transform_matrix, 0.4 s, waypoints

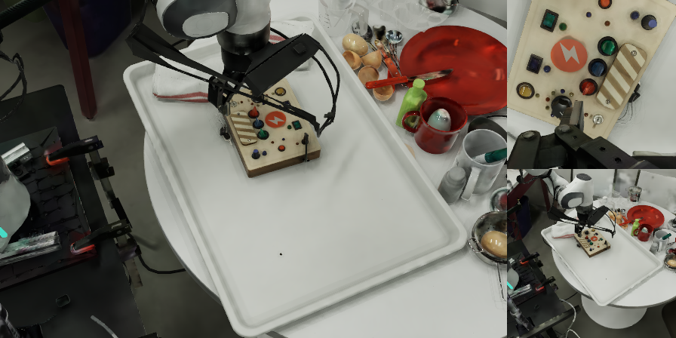R 488 7 128, 0 2 -100, -94 -35 0, 84. Camera 201 -725 1060, 22 52 -83, 92 -39 0
matrix: 0.350 -0.937 -0.005 0.488 -0.936 -0.350 0.017 0.007 -0.018 -0.002 -1.000 0.128; gripper: 0.084

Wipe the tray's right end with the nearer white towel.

matrix: 0.533 -0.846 0.002 0.463 -0.846 -0.533 -0.001 0.065 0.002 -0.001 -1.000 0.130
